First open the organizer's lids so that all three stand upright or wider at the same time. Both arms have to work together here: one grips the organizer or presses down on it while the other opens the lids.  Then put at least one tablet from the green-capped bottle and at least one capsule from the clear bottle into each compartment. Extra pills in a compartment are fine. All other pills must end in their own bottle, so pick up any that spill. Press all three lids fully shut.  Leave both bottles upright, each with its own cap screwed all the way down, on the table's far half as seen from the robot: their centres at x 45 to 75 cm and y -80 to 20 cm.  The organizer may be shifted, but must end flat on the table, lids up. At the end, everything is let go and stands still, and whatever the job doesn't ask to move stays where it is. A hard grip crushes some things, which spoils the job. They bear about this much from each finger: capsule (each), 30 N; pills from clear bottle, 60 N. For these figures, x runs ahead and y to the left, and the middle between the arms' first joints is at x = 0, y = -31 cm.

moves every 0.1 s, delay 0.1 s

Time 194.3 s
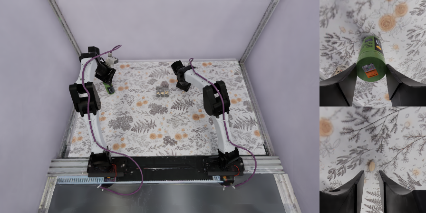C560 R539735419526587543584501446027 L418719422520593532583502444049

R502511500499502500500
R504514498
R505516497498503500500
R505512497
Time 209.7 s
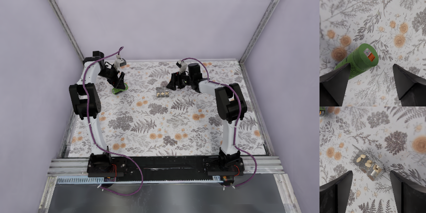C560 R516719418423545546564543564067 L444715414564573526557478421075

R503490493509474517510 L550463510527519475500
R504490494509474517507 L549464510527519474500
R504484496511474517510 L548467509527519474495
R504479499513474518506 L547470508527519474495
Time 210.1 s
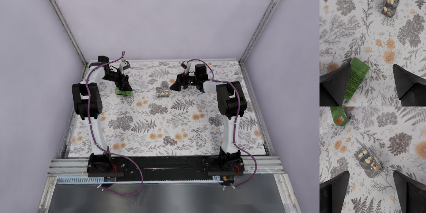C560 R520722417411533533546549574079 L457717414580556522541477412074

R505477500514474518507 L545476508527519474500
R506479499514474518500 L544482507526520473500
R506483497513474518500 L541490507524520473500
R506486497512474517500 L538498505522520473500
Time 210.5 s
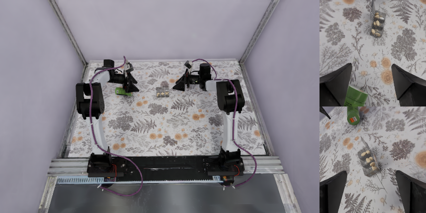C560 R523722420403517518525549584086 L468717414592536516524484404070

R503493496510478514500 L536507503519516477500
R500498496508483510500 L535510502517513481500
R498499495507487507500 L530505503516510485500
R496496495506490504500 L526501508515508488500
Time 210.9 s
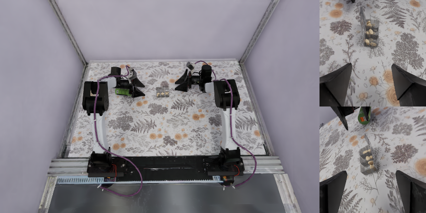C560 R524726421400504505506546589086 L478727412598520507510488401070

R494494497506492503500 L520499509513505490500
R493492497505494502500 L516499508511504492500
R493494499504495501500 L514498507509504494500
R493496497503495501500 L512494507509504494500
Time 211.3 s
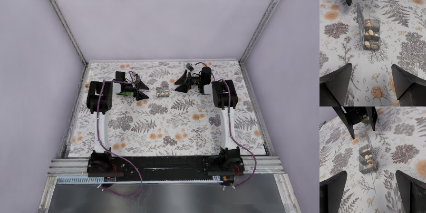C560 R523728421400502502503543590086 L483734413599516506507493401070

R493495497502495501500 L511492506509504495500
R494495497502495501500 L509491505508504495500
R495494498501495501500 L508492504507504495500
R496492498502495500500 L507494503506503496500
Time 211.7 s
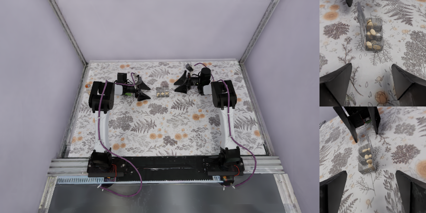C560 R523729421400501502502543590086 L485737414599514506507495400070

R496491498502495500500 L507496502505503496500
R496492497502495500500 L507499500504503497500
R496491497502496500500 L506499499503503497500
R497493498502497500500 L506499497502503497500
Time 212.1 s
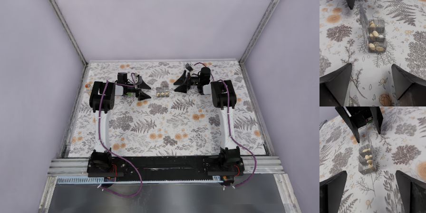C560 R522728421400501500500543590086 L486736415599513506507499400070

R499495498 L505500496501503497500
R500494500 L505500495501503498500
R501494501 L505500495500504498500
R501494502 L505500495500504498500
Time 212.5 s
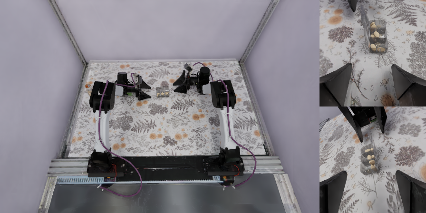C560 R521728420400501497498543590086 L486736416599512507507500400070

R501494502 L505500495500503498500
R501493502 L504501496500503499500
R500494502 L503501498
R500494502 L501502499
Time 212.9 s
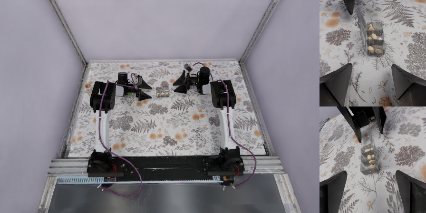C560 R521728420400501497498543590086 L487736415599510504504501400070

R501495502 L500502501
R500497501 L500502500
L500502500
L500502500
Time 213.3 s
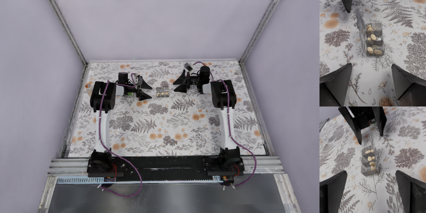C560 R521727420400501497498542591086 L487736415599510503503501400070

hold
hold
hold
hold
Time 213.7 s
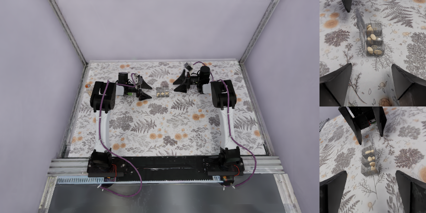C560 R521727420400501497498542591086 L487736415599510503503501400070

hold
L505504499499498500500
L510506497
L514508496500497500500
L516510493499497500500
L516511492498497501500
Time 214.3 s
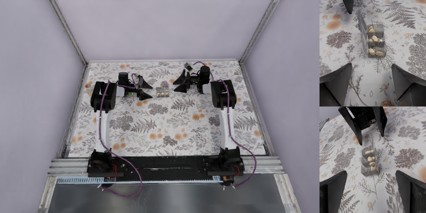C560 R521727420400501497498541591086 L489736415599510505504503400070

L514511493496497501500
L512510495495497501500
L511511495495498501500
L508510494494499501500
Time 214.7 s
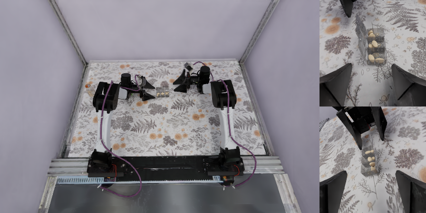C560 R521727420400501497498541591086 L492736415599510507506505400070

L509510493494499501500
L510510492494499501500
L509510492494500500500
L508510491494500500500
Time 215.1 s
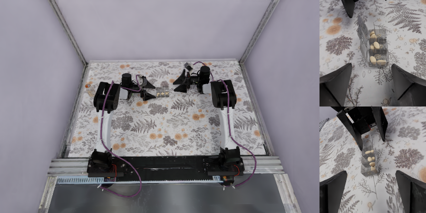C560 R521727420400501497498541591086 L494736416599510508507506400070

L505510492494500500500
L502509493494499501500
L501509493494499501500
L501510493493499501500
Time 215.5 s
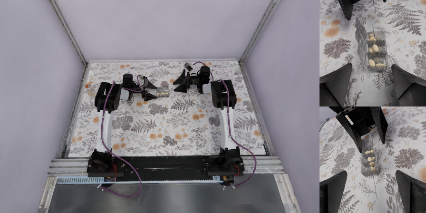C560 R521727420400501497498541591086 L495736415599509507507506400070

L501509493494500501500
L500509493494500501500
L500508494495500501500
L500508494495500501500
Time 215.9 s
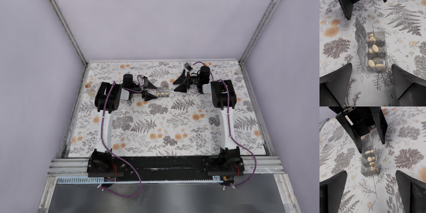C560 R521727420400501497498541591086 L495736415599509508507505400070

L500508494496500501500
L500508494496500501500
L500508494496500501500
L500507495496500501500
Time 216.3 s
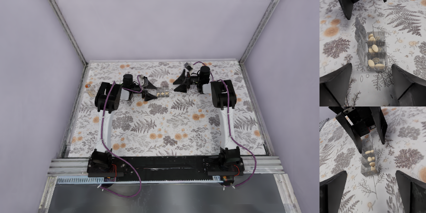C560 R521727420400501497498541591086 L495737415599509508507505400070

L500507495495500501500
L500507495495500501500
L500507495495500501500
L500507495496500501500
L500507495496501501500
L500507495496501501500
L500507495496501501482
L500507495496501501482
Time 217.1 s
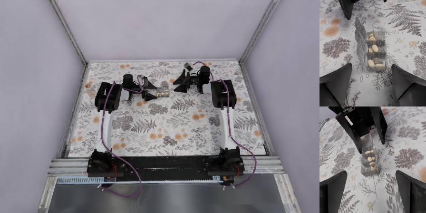C560 R521727420400501497498541591086 L496737415599509508508505400068

L500507494495501501477
L500507495496501501489
L500507495496501501484
L500507494495501501491
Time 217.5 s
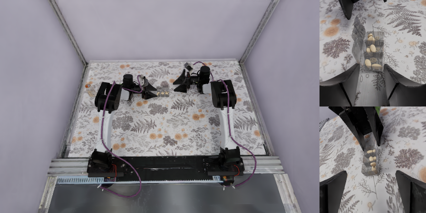C560 R521727420400501497498541591086 L496737415599509508508505400043

L500507495496501501478
L500508494495501501479
L500506495496501501479
L500506495496501501490
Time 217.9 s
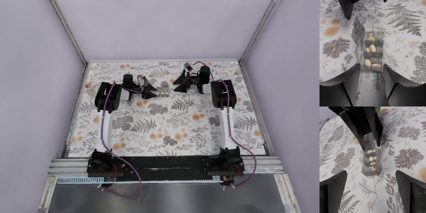C560 R521727420400501497498541591086 L496737415599509508508505400042

L500502495498501501490
L500498494500501501490
L500493494507501501490
L500488494514500501490
L499484496521500501490
L499481500528500501490
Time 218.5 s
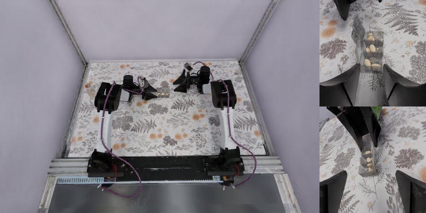C560 R521727420400501497498541591086 L496736412599510507506508401042

L498479506532499501490
L498477508535499501490
L498477510536498501490
L498476510536498501490
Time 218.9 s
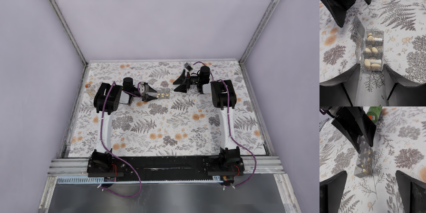C560 R521727420400501497498541591086 L496736410599509507504529404042

L498476512532497500490
L498477513529497500490
L498477515523497500490
L498478516518496500490
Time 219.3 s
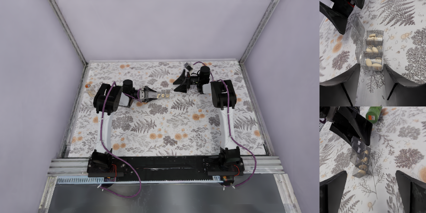C560 R521727420400501497498541591086 L496735408599508508503547412042

L498478517515496500490
L497478517513496500490
L497478517512496500490
L497478517511495500490
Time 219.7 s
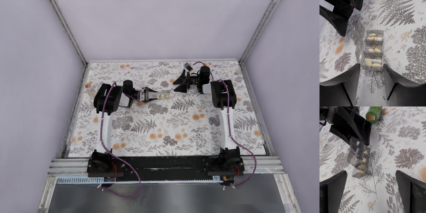C560 R521727420400501497498541591086 L497735408599508507502551414042

L497478517511495500490
L497478517511495500490
L497478517511495500490
L497478517511495500490
L497478517511495500490
L497478517511495500490
L497478517511495500490
L500500500500500500490
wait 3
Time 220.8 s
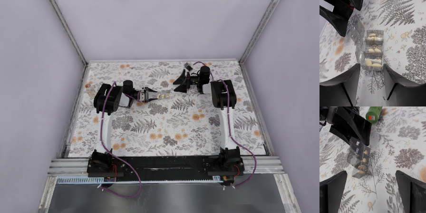C560 R521727420400501497498541591086 L497735408599508507502552414041

L499499502
L499499502
L499494502
L499489502
L499482502
L499475502
R501500496 L500474500498499500490
R502500492 L499473499495499500490
R502499488 L499471500494499500490
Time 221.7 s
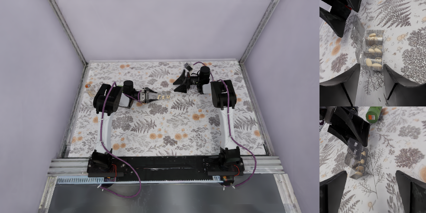C560 R522728419400501497498542591086 L497735406599509507502548412041

R502494488 L499470501494499499490
R501487490504500501500 L499469501494498499490
R501482492506501501500 L498468502495498498490
R502482492506501501500 L498467502495498498490
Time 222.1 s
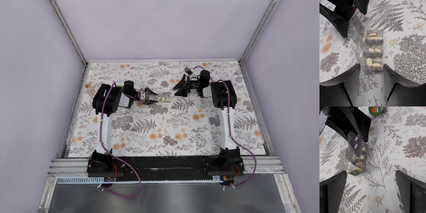C560 R522731414400502497498547588086 L498735402599511505501535407041

R502483491506500501500 L498466504496498498490
R502483492507500501500 L499467504497498498490
R501483492507500501500 L499467505498498498490
R501484491507500501500 L499468505498498498490
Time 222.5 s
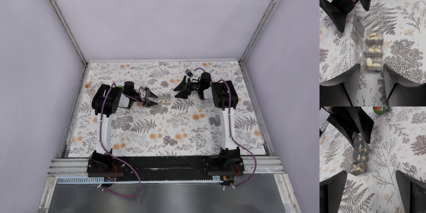C560 R523731410400501497498547588086 L498736399599512504502521402041

R501484491506500501500 L499468505499499498490
R502484491506500501500 L499470505499499497490
R502485491506500501500 L499471505499499497490
R502485492507500500500 L500472505499499497490
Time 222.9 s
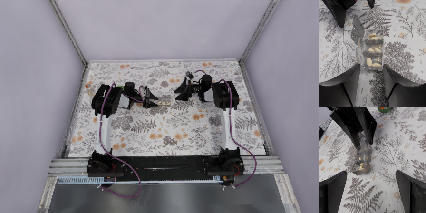C560 R523731406400501497498547588086 L498736397599513503502509400041

R502485493507500500500 L500473506501499497490
R502485495507500500500 L500474506502499497490
R502487496506500501500 L500475506502499498490
R502491495505500501500 L500477505500499498490
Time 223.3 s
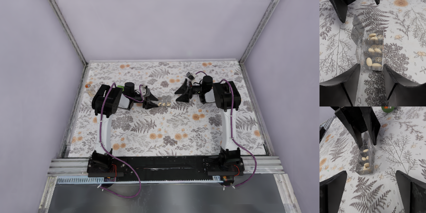C560 R524729402400501497498545589086 L498737395599513503503502400041

R502492494504500501500 L500478505500499498490
R502492496504500500500 L500478505
R502491500504500500500 L499479506502499498490
R501489502505500500500 L499479506503499498490
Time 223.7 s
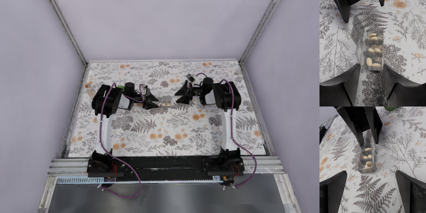C560 R524730400400501497498546589086 L498736394599513503503498400041

R501489503505500500500 L499479507504499498490
R501490503505500500500 L499479507505499498490
R501490503504500501500 L499479508505499498490
R501491503504500501500 L499479508505500498490
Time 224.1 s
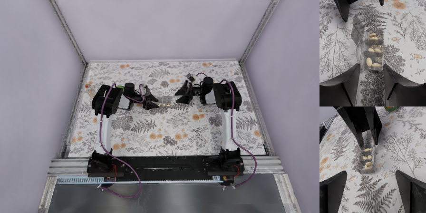C560 R524729400400501497498545590086 L498736394599513503504496400041

R501494502503500501500 L499480509506500498490
R501497501 L500481510507500498490
R500498501 L500481510509500498490
L500482511510500498490
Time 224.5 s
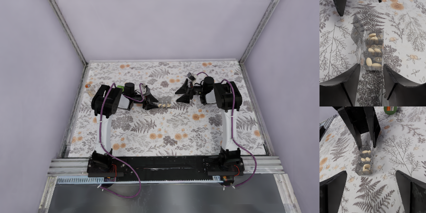C560 R524727401400501497498542591086 L498736393599513503504492400041

L501483511510500498490
L501487509509500498490
L502492507507501498490
L502494507507501498490
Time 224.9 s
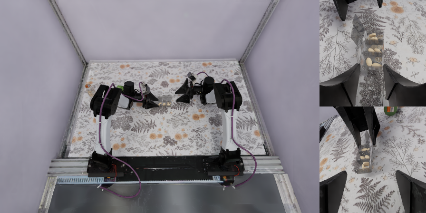C560 R524726401400500497498541591086 L498733394599513503504495400041

L502495505505501499490
L501498503503500499490
hold
L500502499
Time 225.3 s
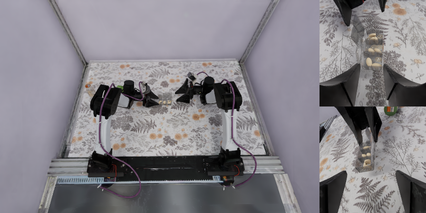C560 R524726401400500497498542591086 L499731396599511504504501400041

L499504497
L499505497
L499505497
L499505497
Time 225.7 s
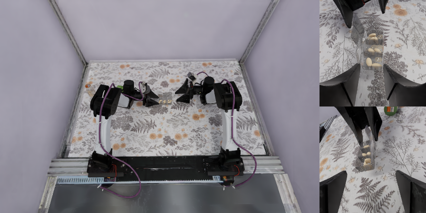C560 R524726401400500497498541591086 L499730396599511504504503400041

L499505497
R500502499 L499505497
R500502499 L499505497
R500502499 L499505497
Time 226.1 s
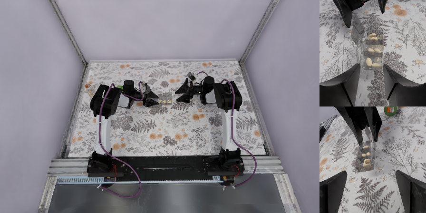C560 R524726401400500497498541591086 L499730396599510504503502400041

R500502499 L499509497498500502490
R500502499 L500514497499500503490
R500502499 L500517498499500505490
R500502500 L500518498499500505490
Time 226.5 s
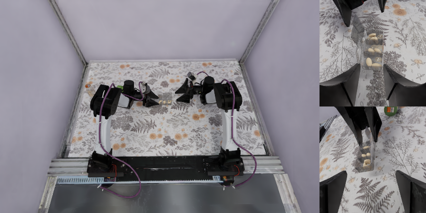C560 R524726401400500497497541591086 L499731396599511503503501400041

R500502500 L500517500499500505490
R500502500 L500515503500499505490
R500502500 L500514505501499505490
R500502500 L501512507502498504490
